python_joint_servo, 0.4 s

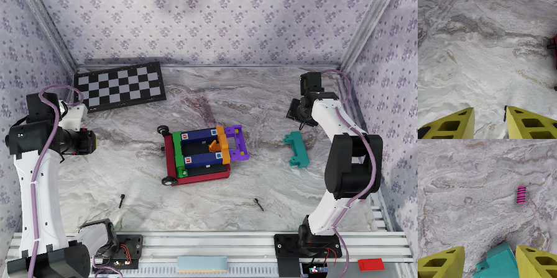R joints 0 101 74 -37 6 20, 420 -325 100, 43 -11 -90, -36 -93 -5, 42. L joints 12 62 77 -77 6 11, 227 339 255, 46 0 -89, 2 -100 1, 24. Camera -170 -2 953, 50 0 -86, 0 -100 0
right.servo_j([-0.006, 1.765, 1.293, -0.649, 0.105, 0.343])
right.gripper.move(0.042)
left.servo_j([0.215, 1.089, 1.343, -1.348, 0.111, 0.189])
left.gripper.move(0.024)

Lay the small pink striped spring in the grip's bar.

right.servo_j([-0.105, 1.880, 1.245, -0.440, 0.158, 0.303])
